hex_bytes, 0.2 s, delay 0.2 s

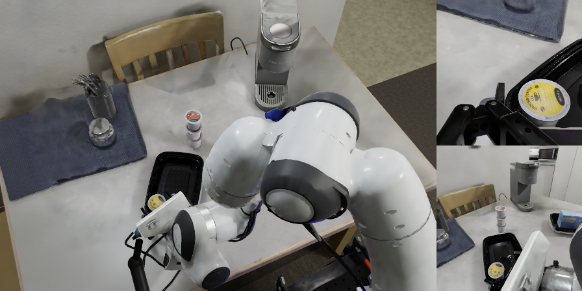R -174 1099 553, -49 44 75, 79 -12 60, 74. Camera 1159, 0 83 56, 100 0 0

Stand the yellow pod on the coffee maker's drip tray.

803805802800800800270
